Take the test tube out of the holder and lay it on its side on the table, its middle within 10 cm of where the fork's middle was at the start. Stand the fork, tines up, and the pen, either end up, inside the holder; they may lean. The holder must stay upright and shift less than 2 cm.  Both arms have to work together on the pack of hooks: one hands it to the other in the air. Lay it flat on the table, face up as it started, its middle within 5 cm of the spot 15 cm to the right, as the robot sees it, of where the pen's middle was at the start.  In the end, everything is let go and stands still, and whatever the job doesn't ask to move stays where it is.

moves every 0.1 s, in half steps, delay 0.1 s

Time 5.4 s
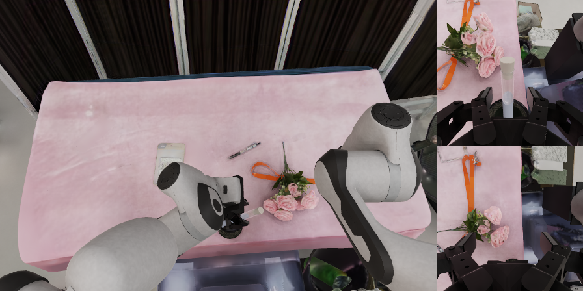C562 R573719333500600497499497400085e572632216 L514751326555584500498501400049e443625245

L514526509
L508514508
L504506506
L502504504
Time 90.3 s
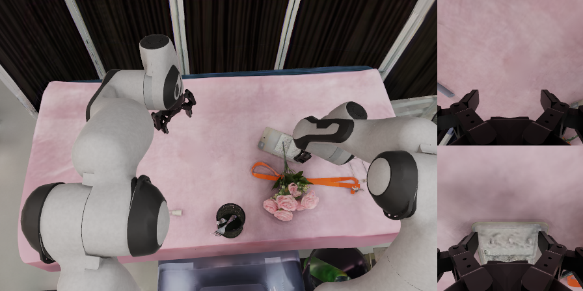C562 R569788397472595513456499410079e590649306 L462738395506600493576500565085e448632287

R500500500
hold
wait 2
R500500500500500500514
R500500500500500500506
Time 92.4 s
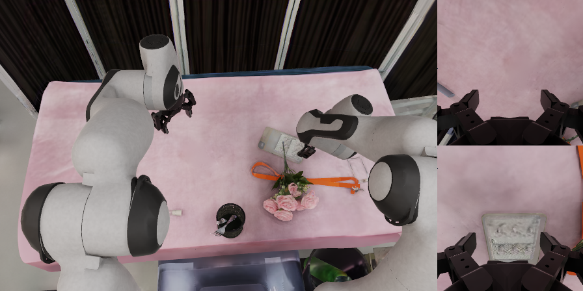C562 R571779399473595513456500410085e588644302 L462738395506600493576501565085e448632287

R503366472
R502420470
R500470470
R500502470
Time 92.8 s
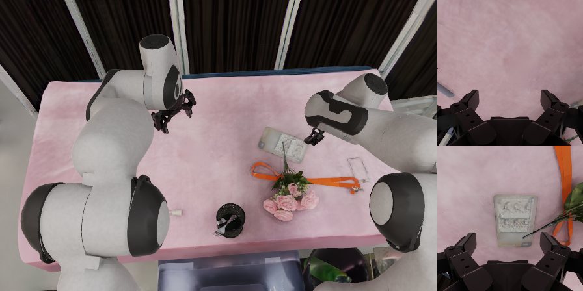C562 R572758399474595514457502410085e584636291 L462738395506600493576501565085e448632287

R497510472496504504500
R499506478
R499500484
R500496492
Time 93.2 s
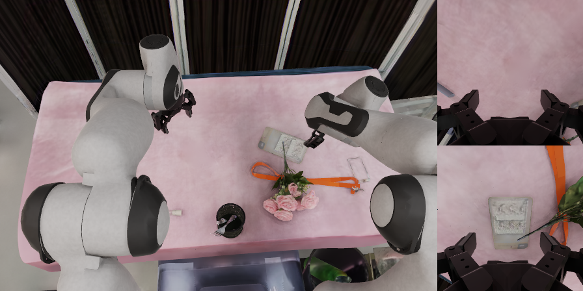C562 R572760396473595513456499410085e584635290 L462738395506600493576500565085e448632287

R500492496
R500492498
R500492498
R500494498
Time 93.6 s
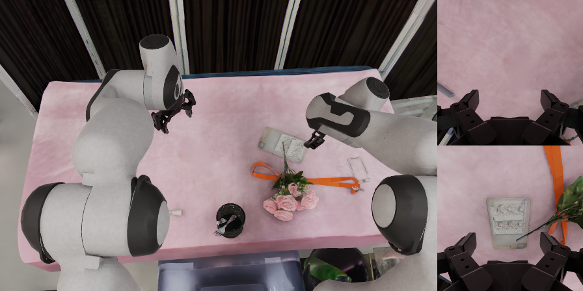C562 R572760396472595513455499411085e584635290 L462738395506600493576500565085e448632287

R500496498
hold
hold
hold
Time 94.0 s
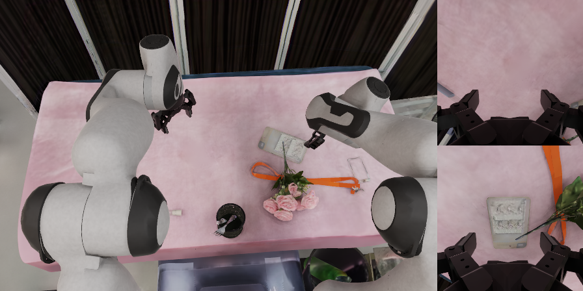C562 R572759395472595513455499411085e583634289 L462738395506600493576500565085e448632287

hold
hold
hold
hold
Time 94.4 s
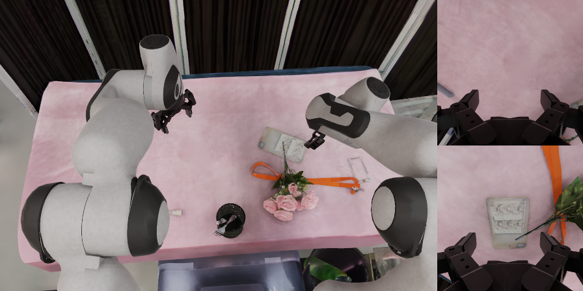C562 R572759395472595513455499411085e583634289 L462738395506600493576500565085e448632287

hold
hold
hold
hold
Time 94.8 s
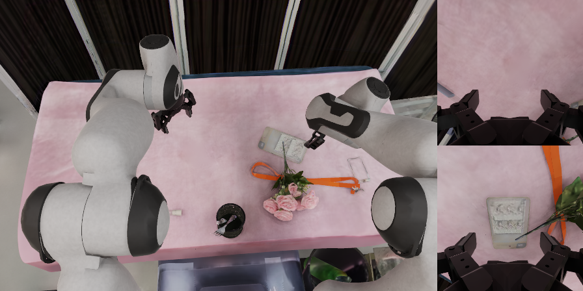C562 R572759395472595513455499411085e583634289 L462738395506600493576500565085e448632287

hold
hold
hold
hold
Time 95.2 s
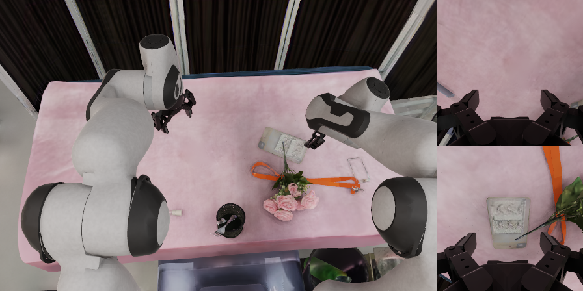C562 R572759395472595513455499411085e583634289 L462738395506600493576500565085e448632287

done
